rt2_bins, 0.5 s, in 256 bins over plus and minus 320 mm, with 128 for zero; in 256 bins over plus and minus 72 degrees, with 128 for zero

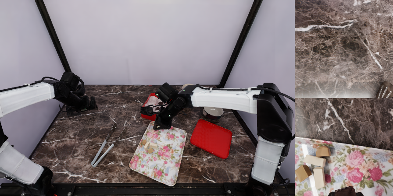R 258 -33 107, 8 45 -89, 97 -23 -3, 22. L 347 322 123, 39 -19 -90, 13 -96 26, 95. Camera -171 11 658, 76 0 -65, 0 -100 0

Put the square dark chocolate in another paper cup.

0 180 130 127 134 132 87 225 128 128 128 128 128 128 0
